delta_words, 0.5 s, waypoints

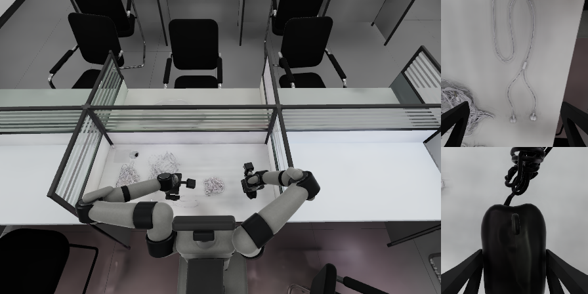R 165 1190 538, -8 96 27, 97 2 24, 57. L -222 1156 493, 1 100 -1, 0 -1 -100, 89. Camera 1302, 1 83 55, 100 -1 0

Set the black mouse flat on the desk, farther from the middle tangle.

R right 26 up 6 near 12 cw 8 tipright 1 close 7
